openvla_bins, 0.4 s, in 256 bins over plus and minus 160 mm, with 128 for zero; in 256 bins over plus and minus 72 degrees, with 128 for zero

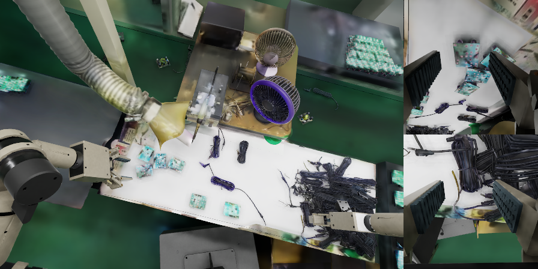R 367 265 616, -7 37 93, 99 12 3, 50. L -227 106 606, 26 28 92, -22 -92 34, 50. Camera 703, 10 -36 -93

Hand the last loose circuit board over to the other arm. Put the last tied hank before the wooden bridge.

127 143 145 128 128 128 166 134 134 150 128 128 128 173
